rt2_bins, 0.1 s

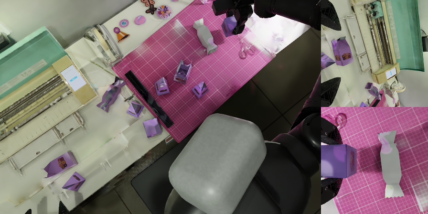R 436 -522 66, 1 2 -100, 94 -33 0, 59. L 280 441 239, 77 -32 -56, -39 -92 -1, 92. Camera 167 67 1130, 16 -12 -98, -60 -80 0

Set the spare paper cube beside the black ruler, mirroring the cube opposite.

0 128 128 129 128 128 128 207 128 128 128 128 128 128 0
